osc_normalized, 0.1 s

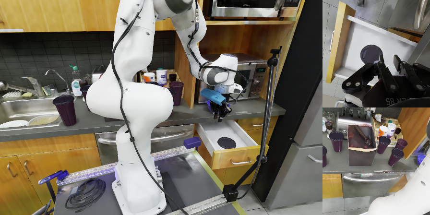R 194 -505 200, 2 -1 -100, 99 16 2, 29. Camera -459 74 710, 82 -31 -48, -35 -94 0

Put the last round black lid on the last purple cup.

[-0.040, -0.025, -0.032, 0.004, 0.002, -0.006, 0.36]
